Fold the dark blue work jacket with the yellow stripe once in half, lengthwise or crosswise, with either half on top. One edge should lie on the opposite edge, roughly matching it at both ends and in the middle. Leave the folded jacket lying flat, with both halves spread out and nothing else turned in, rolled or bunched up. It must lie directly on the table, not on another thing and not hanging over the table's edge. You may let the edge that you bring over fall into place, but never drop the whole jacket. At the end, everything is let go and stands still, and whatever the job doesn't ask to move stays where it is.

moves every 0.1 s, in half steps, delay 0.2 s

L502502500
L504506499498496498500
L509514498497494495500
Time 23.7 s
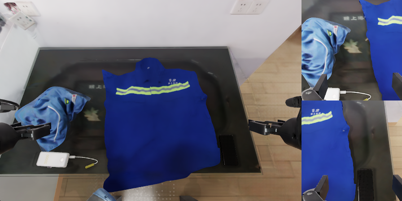C565 R593627291502588547600499498087 L409626290500587549600501499087

L515524497496490491500
L521534496496486489500
L526540493495482487500
L528546492493478484500
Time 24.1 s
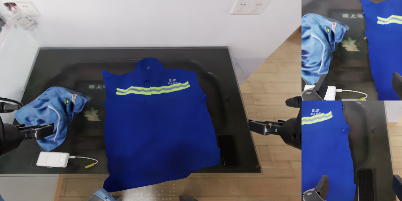C565 R593627291502588547600499498087 L411629290501588548600497503087

L533552488491476484500
L537558487490474482500
L542562484490472482500
L542568482488468479500
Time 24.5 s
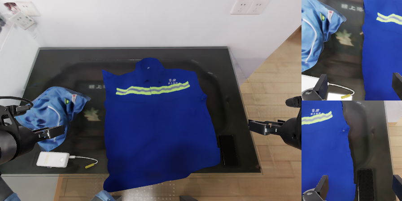C565 R593627291502588547600499498087 L416638288504590544598488517087

L546574477488466481500
L548576473486464481500
L551578472483462482500
L550580467483460482500
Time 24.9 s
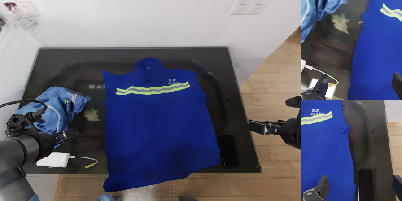C565 R593627291502588547600499498087 L424650285507592538590478537087

L550584463483460484500
L549586459482458486500
L550586457482458488500
L547586452482456488500
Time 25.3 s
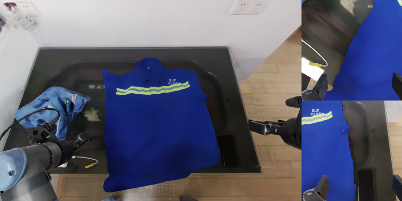C565 R593627291502588547600499498087 L435667278509595528573474564087

L545584450482456490500
L542582447483456492500
L540580445483458494500
L536580444485458495500
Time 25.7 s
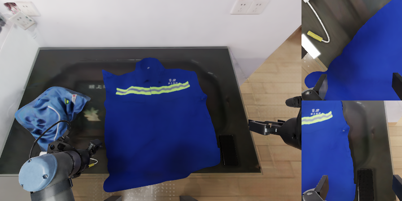C565 R593627291502588547600499498087 L443682269508598519551479584087

L532576443484460497500
L528574443486460499500
L526568444485462501500
L522564445487464501500
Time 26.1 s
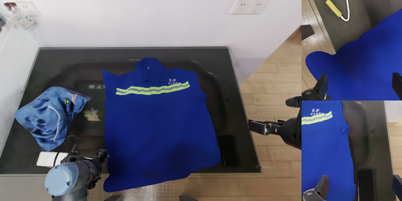C565 R593627291502588547600499498087 L449695260507599512530486594087

L519560447489466502500
L515556448491470502500
L512550453491472504500
L508544459493474505500
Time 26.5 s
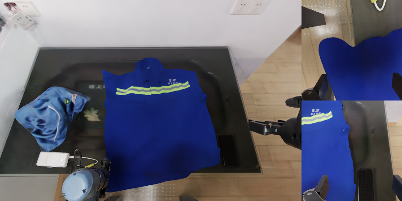C565 R593627291502588547600499498087 L453707250504600506508494600087

L508540463495476505500
L506534469495482503500
L503526474498486502500
L502518482498490502500
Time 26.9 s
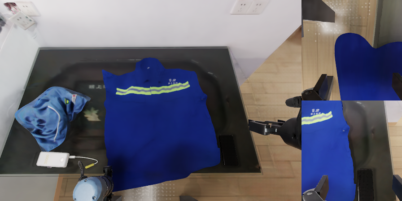C565 R593627291502588547600499498087 L455715241501600501491499600087

L500510488500492502500
L501504496
hold
hold
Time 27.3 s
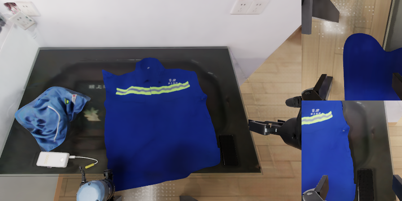C565 R593627291502588547600499498087 L455718239500600500486500599087

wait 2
R498504502
R493518503497506504500
R489540506494512507500
R482562507491520512500
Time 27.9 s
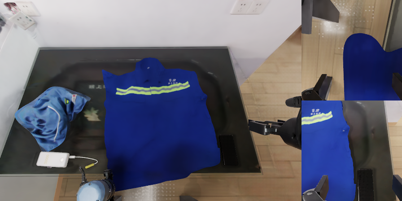C565 R593628291502588547600499497087 L455718239500600501485499599087

R476580507489526516500
R471596504486532518500
R467612501484536519500
R464624495482540519500
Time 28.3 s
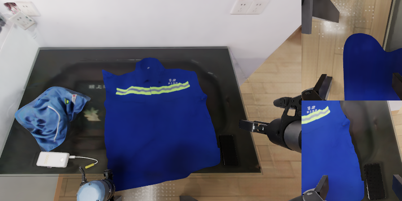C565 R590639292501591542599506484087 L455718239500600501485499599087

R466632489482544519500
R467636481480548518500
R469640471478550516500
R473640464478552516500
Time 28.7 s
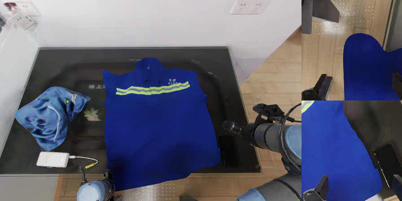C565 R584661291500595532590514458087 L455718239500600501485499599087

R476638456479552512500
R482632449480552510500
R485624444478550508500
R490614441480548506500
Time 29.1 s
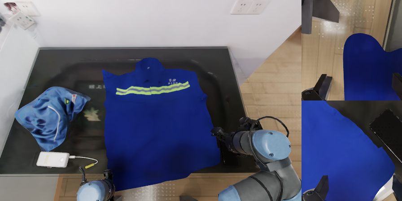C565 R579689283499598518567514427087 L455718239500600501485499599087

R494602442483546505500
R497590444485540501500
R500576449485536501500
R501560455488528500500
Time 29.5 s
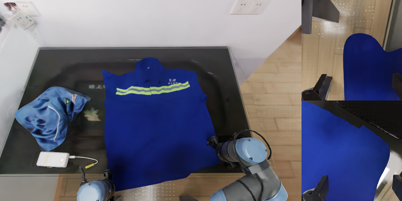C565 R577708273499600506542506410087 L455718239500600501485499599087

R501544465492522500500
R501526478496512499500
R500512492498506500500
hold
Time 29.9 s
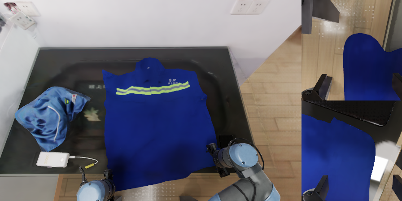C565 R578717267500600501529501404087 L455718239500600501485499599087

hold
hold
hold
R499508494500500500472 L500510492500500500473
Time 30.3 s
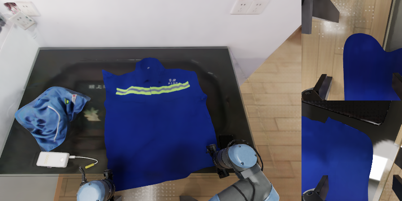C565 R578718266500600500528500404087 L455718239500600501485499599087

R500518490500500500472 L501518484498500500473
R500520488500498500474 L501518484500500500474
R500520488500498502490 L501518486500500500490
R501522486 L501520484
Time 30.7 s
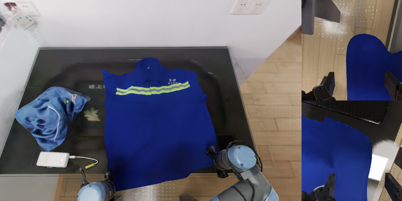C565 R577719265500600500528500404064 L455720237500600500485500599065

R501522486 L501518484
R502522492 L502518492
R500522498 L500520498
R500524498 L500522500
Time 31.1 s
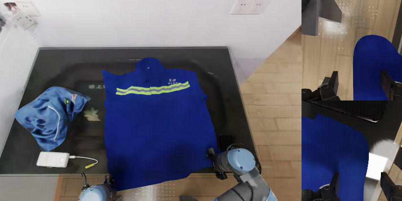C565 R578723263499600500529501404059 L455723235500600500486500599060

R500520498 L500518500
R500514498 L500514502
R500512498 L500510500
R500506498498500500460 L500506500500500500460
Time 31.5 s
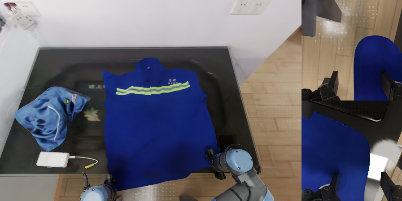C565 R577726263499600500529501404059 L455727235500600500486500599060

R500504498498500500460 L500502500500500500460
R500502500500500500460 L500500500500500500460
R503502496500500498460 L500500500498500500460
R503504495498500498472 L500500498498500500474
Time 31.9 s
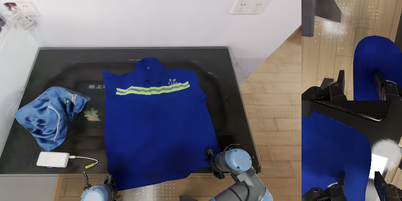C565 R577727264499600500529500404035 L455728235500600500486500599035

R502502498498500498483 L500500500500500500480
R503496495500500500490 L500500500500500500492
R500502498500500500490 L500500500500500500492
R503496496500500500490 L500500500500500500492
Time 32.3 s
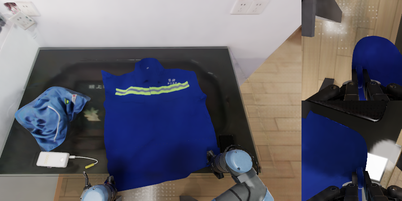C565 R577727263500600500529500404010 L455728235500600500485500599009

hold
hold
hold
hold
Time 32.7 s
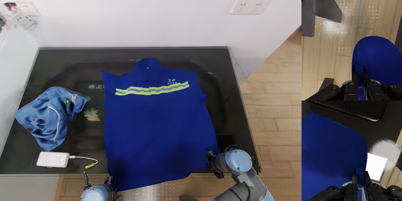C565 R578727263500600500529500404010 L455728235500600500485500599009

R500490498 L500488500
R500480498 L500476502
R500472502 L500466502
R499472504 L499466504
R499470506 L499466504
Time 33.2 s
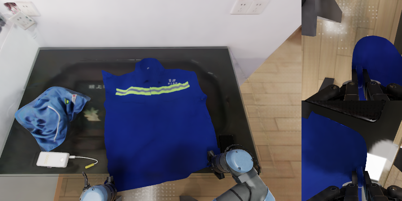C565 R578725262500600499529499404010 L455725235500600500485500599009

R499470506 L499466506
R499470506 L499466504
R499472504 L499466504
R500482502 L500478502
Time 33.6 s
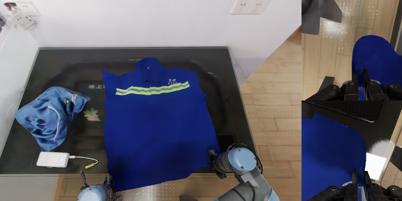C565 R578720263500600499529499404010 L455719235500600500485500599009

R500492502 L500490502
hold
hold
R499490504 L499486504
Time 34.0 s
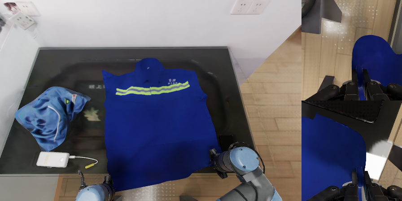C565 R578717263500600499529499404010 L455716236500600500485500599009

R499480506 L499476506
R500472508 L498466508
R500472508 L498468508
R500472508502500500490 L498466508
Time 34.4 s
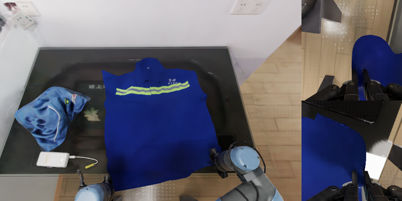C565 R578715264500600500529500404010 L455713236500600500485500599009

R498474508 L498468508
R498474508 L498468508
R501480506 L499474506
R501478506 L498474508
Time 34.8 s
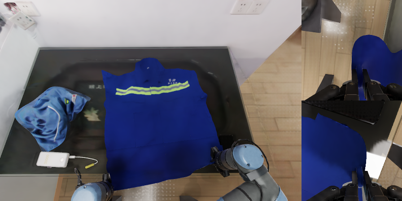C565 R577710265500600500529500404010 L455707238500600500485500599009

R500478508 L498474510
R500474512500502500490 L498470512
R500476512 L498468512
R500476510 L498468512
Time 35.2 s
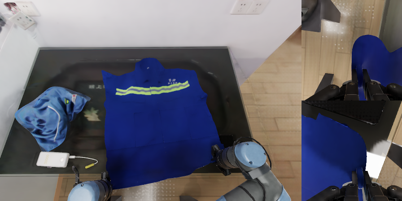C565 R577706266500600500529500404010 L455703239500600500486500599009

R500474510 L497468514
R500474510 L498470512
R500480508 L498476510
R500482510 L498476510
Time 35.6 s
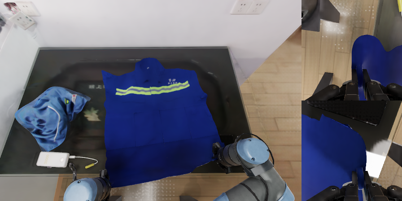C565 R577701269500600500528501404010 L454696242500600500485500599009

R500480512500502500490 L497474514
R499476514 L497470516
R499476514 L499472516
R499478514 L499472516
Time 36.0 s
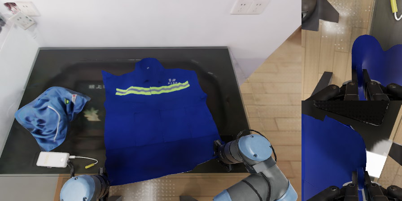C565 R577698271500600500528501404009 L454692244500600500485500599009

R497478514 L498470518
R497478514 L497470516
R498480512 L497476514
R500482512500502500490 L497478514
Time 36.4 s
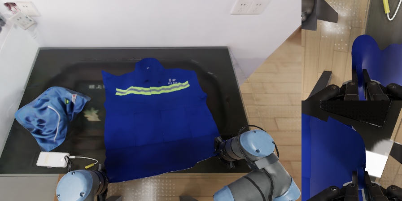C565 R577693273500600501527501404009 L454687247500600500485500599009

R499482514 L499478516
R499478516 L498474520
R499478516 L498474520
R499478516 L498472520
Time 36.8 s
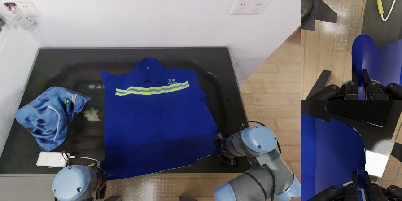C565 R576690276500600501526501403009 L453683250500600500485500599009

R499478516500502500491 L498472520
R499478516 L498472520
R500482512 L499480516
R499484514 L499480516
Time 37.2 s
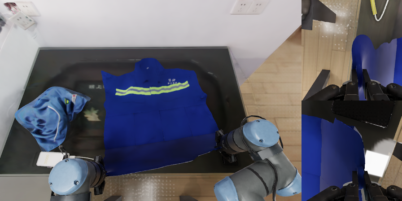C565 R576686279500600501526501403009 L453678253500600500485500599009

R497482516 L498480518
R496480520 L498476522
R498480520500502500491 L497476524
R498480520 L497476524
